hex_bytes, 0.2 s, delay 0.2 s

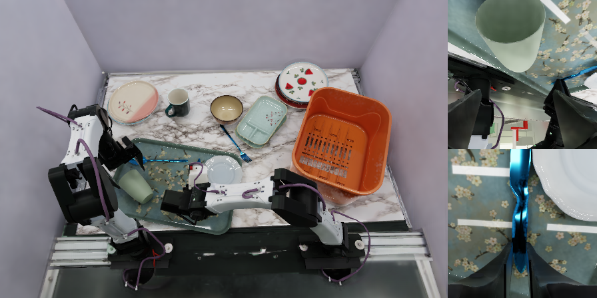R -89 918 309, -8 81 57, 99 2 12, 16. L -310 822 371, 13 98 -12, 74 -2 67, 87. Camera 948, -1 87 49, 100 1 0

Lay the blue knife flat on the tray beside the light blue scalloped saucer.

8058027EC808803803A188067FB80C7F87FB80C01C
